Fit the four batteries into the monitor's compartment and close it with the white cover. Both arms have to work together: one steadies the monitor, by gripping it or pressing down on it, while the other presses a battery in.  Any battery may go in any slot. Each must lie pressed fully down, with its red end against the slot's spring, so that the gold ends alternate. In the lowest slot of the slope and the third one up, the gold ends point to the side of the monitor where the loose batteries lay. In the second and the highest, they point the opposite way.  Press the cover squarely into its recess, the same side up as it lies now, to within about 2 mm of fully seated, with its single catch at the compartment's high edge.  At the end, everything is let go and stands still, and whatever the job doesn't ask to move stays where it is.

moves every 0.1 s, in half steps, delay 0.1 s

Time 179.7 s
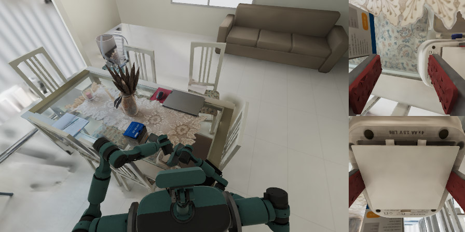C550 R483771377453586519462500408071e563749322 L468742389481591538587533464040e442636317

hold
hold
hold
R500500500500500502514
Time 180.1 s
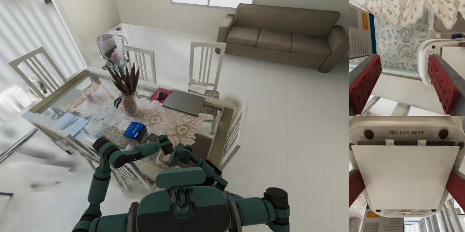C550 R483771377453586519462500408071e563749321 L468742389481591538587533464040e442636317

R500500500500500500509
hold
hold
hold
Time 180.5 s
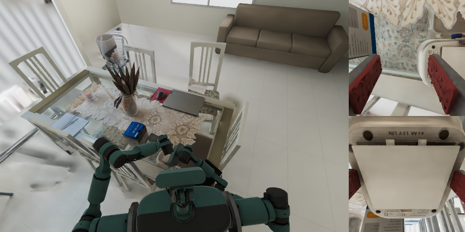C550 R483771377453586519462500408080e563749321 L468742389481591538587533464040e442636317

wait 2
R502494500
R504486498
R504490498500498500464
R502494498500500500464
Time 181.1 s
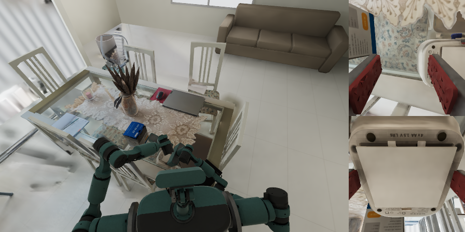C550 R484771377453586519462500408072e563749321 L468742389481591538587533464040e442636317

R500498500500500500480
R500500500500500500495
hold
hold
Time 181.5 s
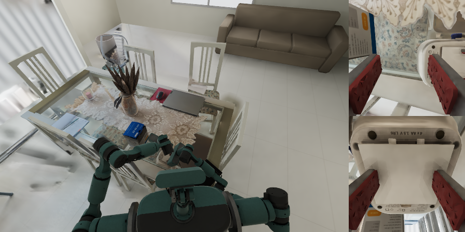C550 R484770377453586519462500408046e563749322 L468742389481591538587533464040e442636317

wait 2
R498500502
R496498502
R494498501
R494498501
R494498501
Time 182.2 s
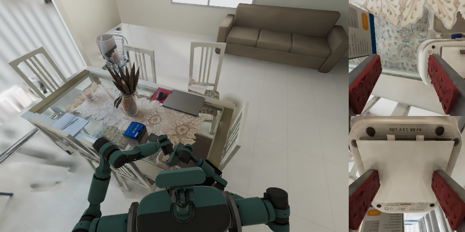C550 R483769377453586519462500408045e562748322 L468742389481591538587533464040e442636317

R494498503
R496498504
R496498502
R494500501
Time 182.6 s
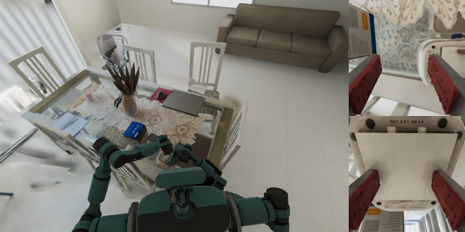C550 R482769377453586519462500408045e561747322 L468742389481591538587533464040e442636317

R494500503
R494498503
R494498501e489498491
R496502502e489500489
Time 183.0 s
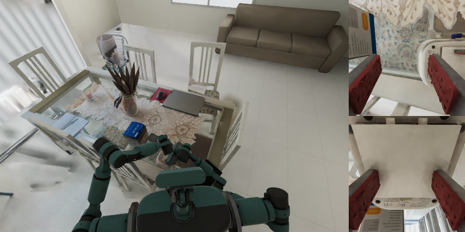C550 R481769378453586519462500408045e561746323 L468742389481591538587533464040e442636317

R496504500
R498504500
R500504502
R498506502
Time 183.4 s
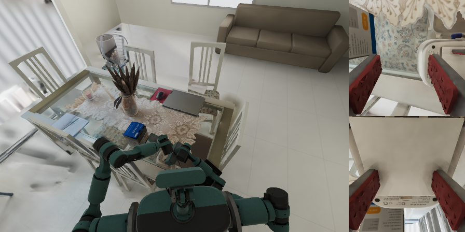C550 R480769378453586519462500408045e559746322 L468742389481591538587533464040e442636317

R498504500
R498504500
R498506502
R498506502
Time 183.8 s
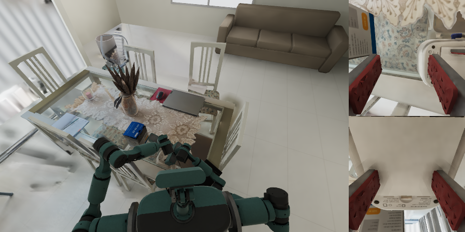C550 R480770378453586519462500408045e559746322 L468742389481591538587533464040e442636317

R500504500
R500504500
R500504500
R500504500e493504489
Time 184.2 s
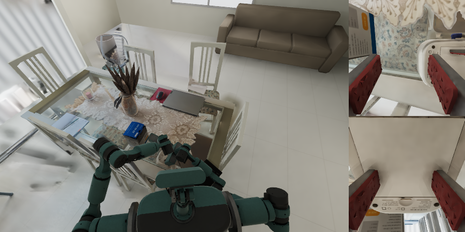C550 R480770378453586519462500408045e559747321 L468742389481591538587533464040e442636317

R500504500e493502489
R498504500
R500500500
R500500500
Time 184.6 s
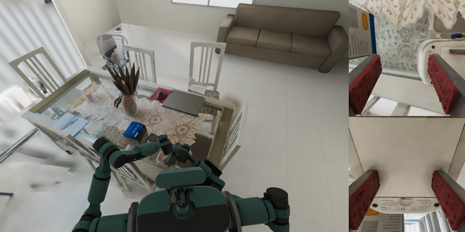C550 R479770378453586520462500408045e558747320 L468742389481591538587533464040e442636317

R500500500
R502498498
hold
R502490498
R506482499
R515464495500500500540
R521448492500500500540
R523440490500500500526
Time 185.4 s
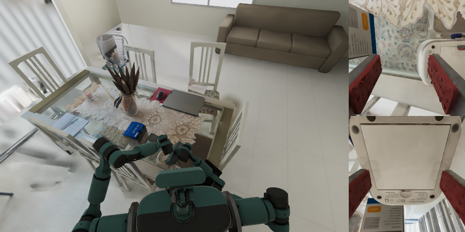C550 R482766377453586519462500408069e558746321 L468742389481591538587533464040e442636317

R523436490500500500507
R513462495
R502490500
hold
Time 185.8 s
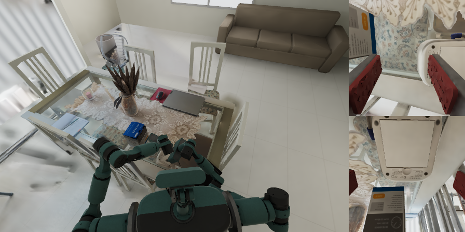C550 R486755376453586520462500408085e557743324 L468742389481591538587533464040e442636317

hold
hold
hold
hold
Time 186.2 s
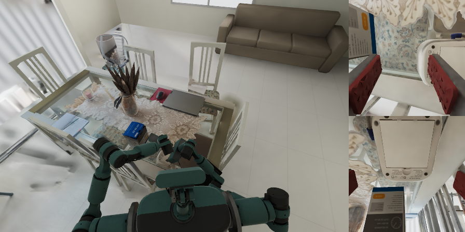C550 R486755376453586520462500408085e557743324 L468742389481591538587533464040e442636317

hold
hold
hold
hold
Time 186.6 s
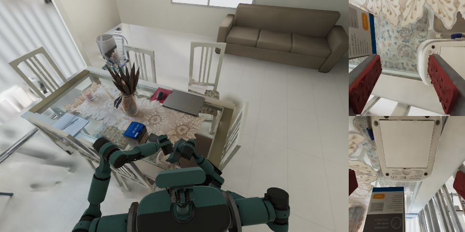C550 R486755376453586520462500408085e557743324 L468742389481591538587533464040e442636317

hold
hold
hold
hold
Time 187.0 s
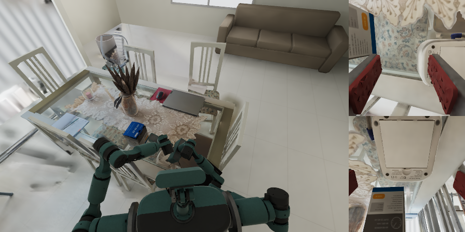C550 R486755376453586520462500408085e557743324 L468742389481591538587533464040e442636317

done
